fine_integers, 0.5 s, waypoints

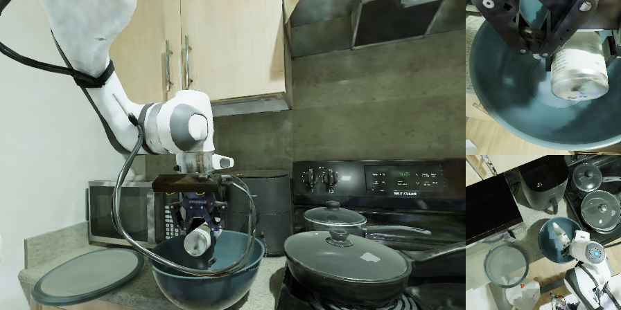R 470 -15 164, 12 2 -99, 22 -98 1, 54. Camera 0 -291 359, 93 38 2, 38 -93 -3
46973,-1479,16416,-31097,-3413,-1858,5429

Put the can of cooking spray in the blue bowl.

46859,-1285,7473,-31049,-3426,-1924,1441
